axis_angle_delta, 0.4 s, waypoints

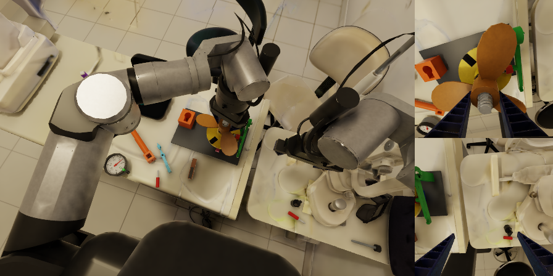R 378 -202 196, 15 -2 -99, -5 -100 1, 102. L 433 27 157, 0 2 -100, -29 -96 -2, 45. Camera 163 0 786, 32 10 -94, 31 -95 0

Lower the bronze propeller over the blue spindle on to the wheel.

right position: 0.0 0.0 0.0; gripper: 10.3
left position: 0.0 0.0 -0.6; rotation: -0.83 0.16 -0.53 0.1; gripper: 0.0
